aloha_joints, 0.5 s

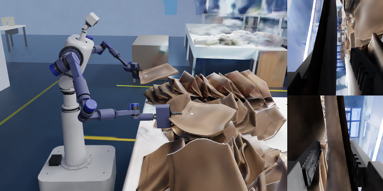R joints -38 43 39 -92 -55 42 21, 775 -495 225, 99 -10 8, -8 -3 100, 27. L joints -4 17 21 -97 137 49 -109, 551 360 276, 56 -82 9, 16 0 -99, 30. Base. Camera 519 -2032 923, 2 94 -34, 100 -2 0
[-0.067, 0.305, 0.360, -1.691, 2.399, 0.857, -1.908, 0.36, -0.667, 0.747, 0.688, -1.612, -0.958, 0.738, 0.369, 0.33, 0.000, 0.000, 0.000]

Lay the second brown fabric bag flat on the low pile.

[-0.067, 0.305, 0.360, -1.691, 2.399, 0.857, -1.908, 0.00, -0.679, 0.763, 0.692, -1.585, -0.996, 0.732, 0.403, 0.00, 0.000, 0.000, 0.000]
